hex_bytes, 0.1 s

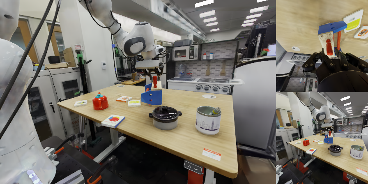R 103 149 791, 21 88 42, -91 1 42, 52. Camera 331, -2 28 96, 100 8 0

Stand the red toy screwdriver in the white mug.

80080080080080080068E
